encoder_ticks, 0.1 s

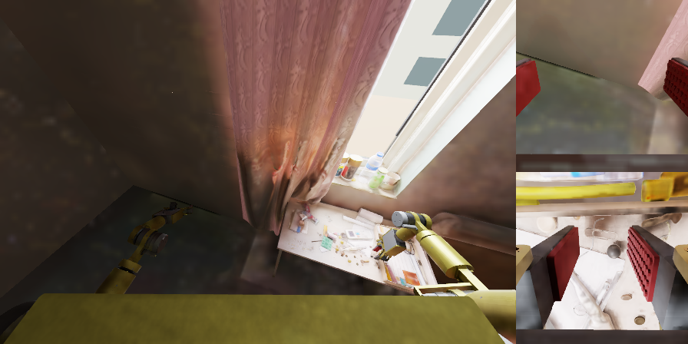R joints -80 69 -93 63 23 -73 -78, 389 -649 32, 0 1 -100, -95 32 0, 36. L joints -80 -91 106 -101 19 44 -22, 575 408 188, 76 -2 -65, 0 -100 2, 83. Torso joints 402. Base. Camera 58 0 973, 71 0 -70, 0 -100 1
1135,2830,985,2765,2309,1213,1159,36,1142,1010,3249,898,2266,2547,1799,83,402,0,0,2048

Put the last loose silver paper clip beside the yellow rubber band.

1136,2830,985,2759,2309,1218,1159,37,1142,1010,3249,898,2266,2547,1799,83,402,0,0,2048
